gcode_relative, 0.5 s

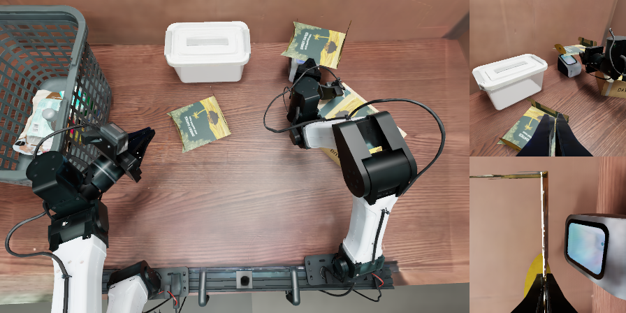R 552 -229 138, 93 -35 -10, -10 1 -99, 1. L 306 189 265, 73 -66 -14, -67 -74 2, 0. Camera 60 29 792, 33 -3 -94, -8 -100 0

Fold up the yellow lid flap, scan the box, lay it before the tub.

T1 G91 G1 X-0.3 Y0.2 Z-0.8 A-0.1 B0.3 C-0.3 S0.0
